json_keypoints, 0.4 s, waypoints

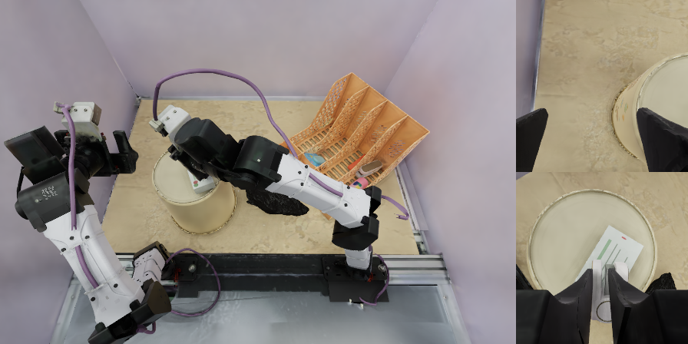R 205 172 346, 54 67 -52, 81 -58 8, 15. L 226 362 340, 86 0 -50, 0 -100 0, 87. Camera -110 11 857, 48 -1 -88, 0 -100 1
{"right": {"points": [140.6, 92.2, 407.8, 190.6, 182.5, 344.1, 219.1, 161.8, 347.0]}, "left": {"points": [122.4, 361.9, 400.5, 226.1, 308.4, 340.2, 225.9, 415.5, 339.8]}}

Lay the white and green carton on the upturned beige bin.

{"right": {"points": [148.7, 102.9, 384.6, 204.6, 189.9, 323.0, 220.8, 178.2, 324.4]}, "left": {"points": [122.1, 361.8, 400.3, 225.7, 307.6, 339.7, 225.5, 415.8, 339.2]}}
